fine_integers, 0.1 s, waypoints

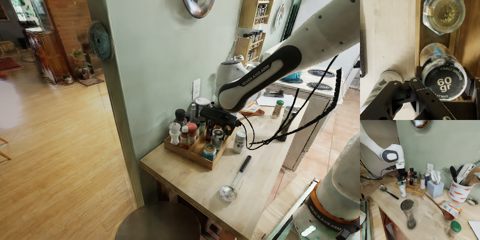R 444 45 100, 0 0 -100, 93 36 0, 55. Camera 37 566 629, 66 -49 -57, -59 -81 0
44371,4527,9982,17798,25886,59,5463

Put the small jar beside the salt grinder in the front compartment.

44590,4526,8709,17664,25973,-1,1463
